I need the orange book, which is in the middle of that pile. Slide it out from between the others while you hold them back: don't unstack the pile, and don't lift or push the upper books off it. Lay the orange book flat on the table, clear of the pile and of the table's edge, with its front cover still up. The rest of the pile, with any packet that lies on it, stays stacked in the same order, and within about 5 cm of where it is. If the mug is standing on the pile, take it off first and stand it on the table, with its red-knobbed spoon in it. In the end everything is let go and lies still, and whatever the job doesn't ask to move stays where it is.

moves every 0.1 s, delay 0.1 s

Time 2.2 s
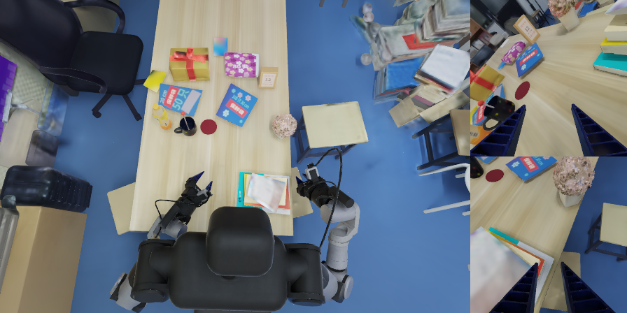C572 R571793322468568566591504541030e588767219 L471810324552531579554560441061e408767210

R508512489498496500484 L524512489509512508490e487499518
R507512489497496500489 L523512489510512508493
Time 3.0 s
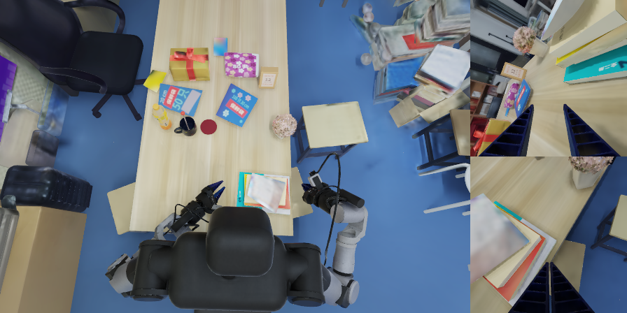C572 R576803315459572556584506554002e591764215 L489818317571525566517585450041e403768224

R500517492497495500500 L514507494510512508500
R499517492497495501500 L513506495510512508500
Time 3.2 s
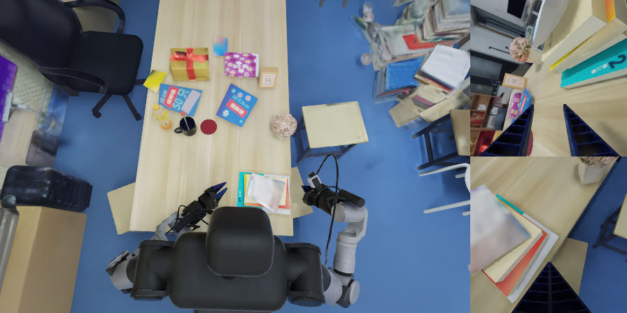C572 R576807313457573553582507557000e592763216 L492820316575524562507589456041e402768227

R498516494497495501500 L511505496510511508500
R497514496497496500500 L509505496508509507500e501501510
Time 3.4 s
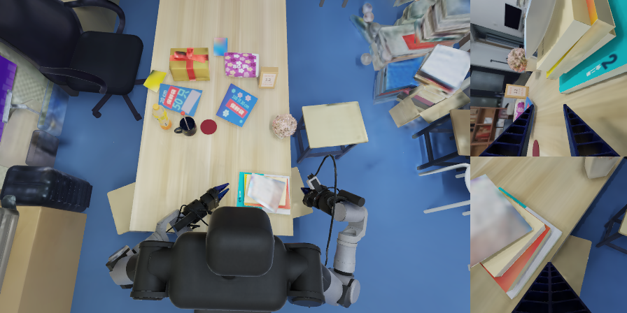C572 R576810312455574550580508560000e592763216 L495821315578525557498593462041e402768231

R497511497498497500500 L506504497506507505500e502501506
R498509497499497500500 L504502499506506504500
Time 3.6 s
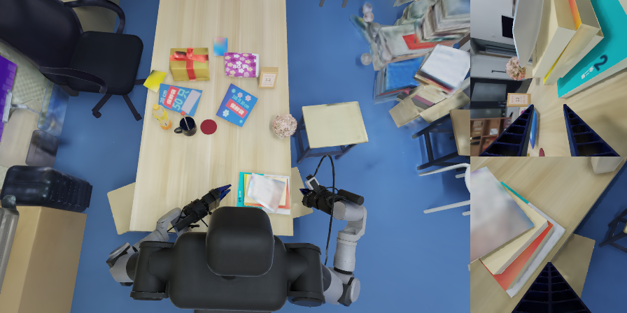C572 R575813311454575547578509562000e592763217 L497822314580526554491594468041e402768233

R498508498499498500500 L504501500505506504500
R498506499499498500500 L504502499504505504500
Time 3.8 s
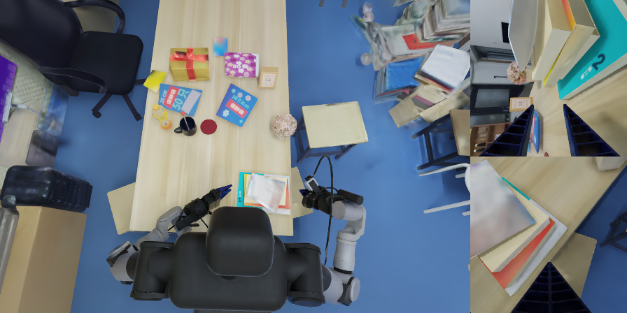C572 R575815310453576546577509563000e592763217 L497822314582526551487595472041e401768234

R499506499 L503502498504505503500
R499505499499499500500 L502502498503504503500
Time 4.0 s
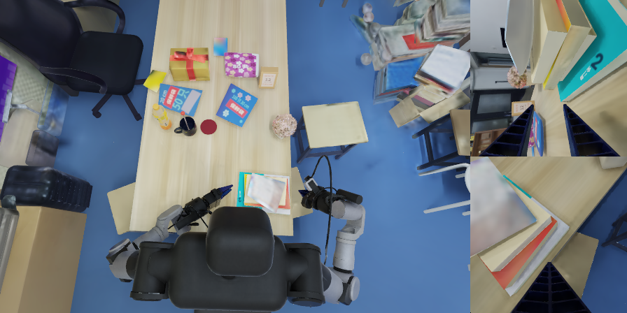C572 R574816310452576545576510564000e592763217 L498822314583527549484596475041e401768236

R499505499 L502502499505506504500
R499505499499498500500 L504502498507508505500e500499509
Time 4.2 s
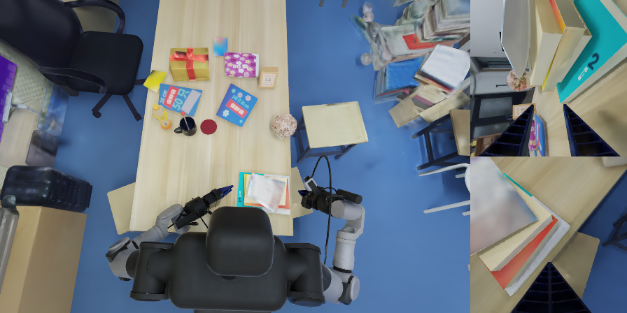C572 R574817310452576544576510565000e592764218 L499822313584527547481596478041e400768238

R500503500e506496501 L503502499506506505500e500500506
Re506495499 L501500501504503503500
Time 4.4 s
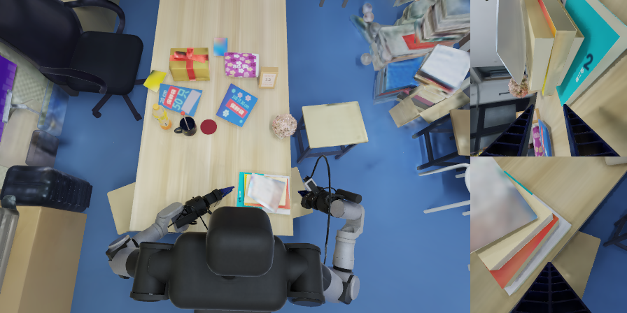C572 R574817310452576543575510566000e593763218 L499823313585528543476596484041e400767240

hold
R499501498
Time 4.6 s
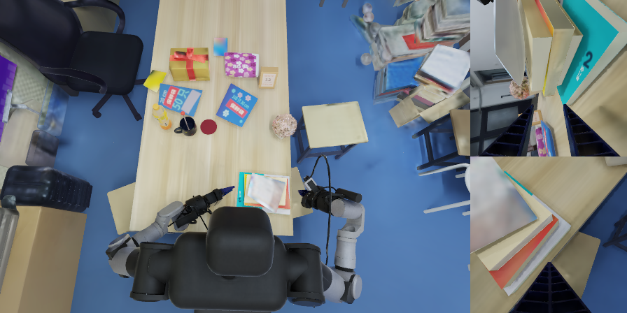C572 R574817310451576543574510566000e594762218 L500823313586529543474596487041e400767240

hold
hold
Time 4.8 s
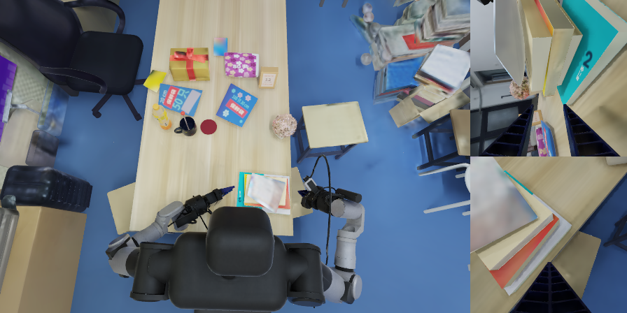C572 R574818310451576543574511566000e594762218 L500823313586529543474596487041e400767241

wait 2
R498504500 L504504500
R497509500 L508507501
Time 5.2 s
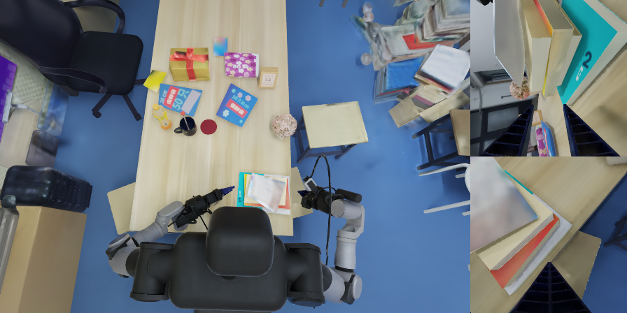C572 R574818310451576543574511566000e594763218 L500823313586529543474596487041e400767241

R494517499 L515510501
R492522499 L518513502
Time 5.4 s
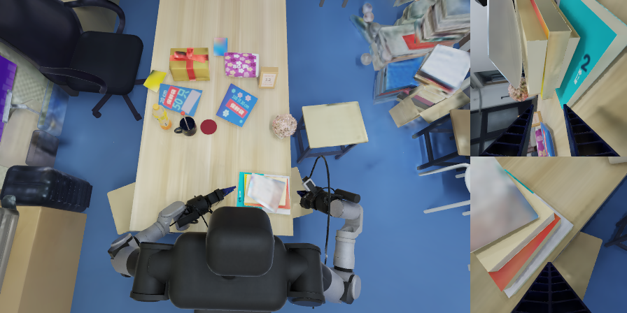C572 R573820310451576543574510566000e593763218 L502825313586529543474596487041e403769241

R491522499 L519511500
R491520500 L517507500500501500500
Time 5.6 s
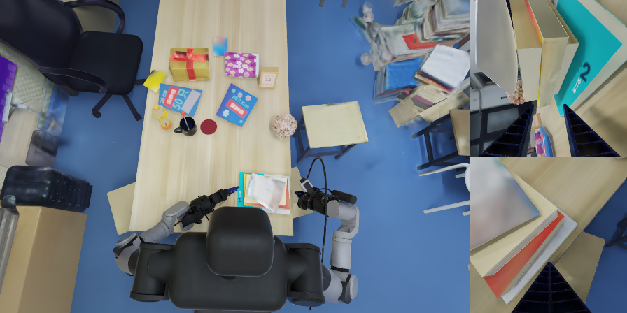C572 R571825309451576543574511566000e591765218 L506827314586529542474596487041e406771242

R494511500e502498498 L510503500
R493503501e505496498 L506501500
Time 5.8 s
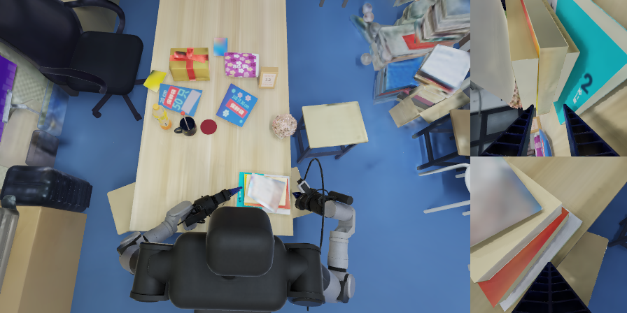C572 R569828309451576543575511566000e590765217 L509829314586529542474596487041e409772243

R491502500 L506501499
R488502501 L505500500
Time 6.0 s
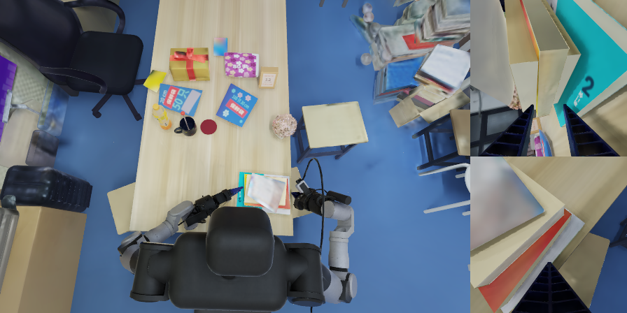C572 R568829310451576543575511566000e590765217 L510829313586529542474596488041e409773243

R490501501
R493500501
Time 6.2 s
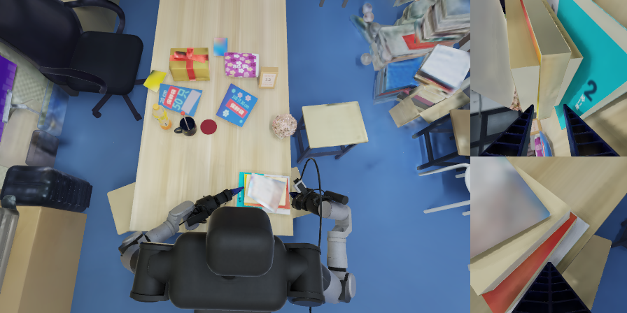C572 R566829310452577543575511566000e590765217 L511829313586529542474596488041e410773243

R491499501
R490499500e503498498
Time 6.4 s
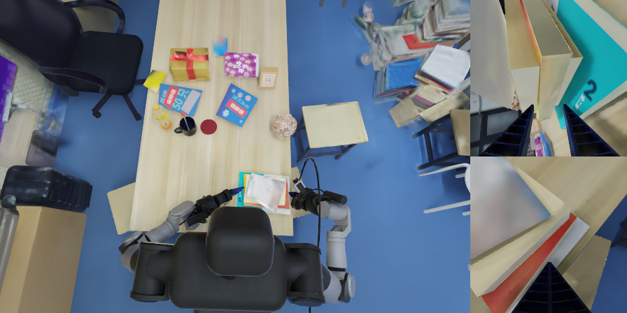C572 R566829310452577543575510565000e590765217 L511829314586529542474596488041e410773243

R490500500e503497498 Le503502495
R491500500 Le503502495
